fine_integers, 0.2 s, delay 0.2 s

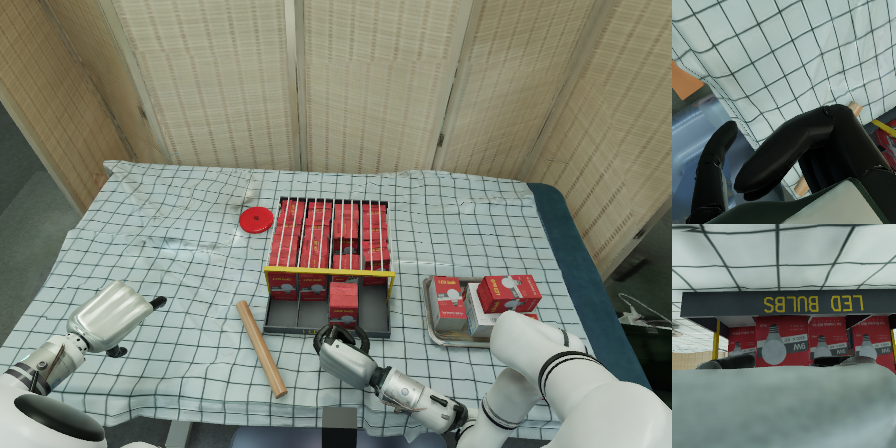R 327 -11 81, 86 -1 -52, 2 100 2, 52, tips -13 89 126, -26 134 140, -30 84 91, -39 83 66, -55 82 58. L 281 357 168, 21 -7 -98, 84 -49 22, 86, tips 2 73 138, 14 149 148, 20 81 84, 34 84 73, 49 86 63. Camera -44 12 827, 66 -1 -75, 1 -100 2
32728,-1054,8074,376,21119,76,5181,-1274,8944,12561,-2587,13450,13986,-3028,8401,9065,-3893,8299,6588,-5520,8228,5836,28095,35712,16823,25704,14803,2170,8554,238,7317,13834,1450,14885,14826,1956,8127,8424,3382,8386,7262,4913,8591,6256

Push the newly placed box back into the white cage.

36324,-1162,4463,396,22746,-144,2649,-1072,9581,11834,-2594,12462,13796,-3028,8401,9065,-3898,8295,6599,-5520,8228,5836,28112,35734,16828,25707,14791,2167,8942,238,7318,13833,1454,14865,14829,1956,8127,8424,3384,8385,7265,4913,8590,6256
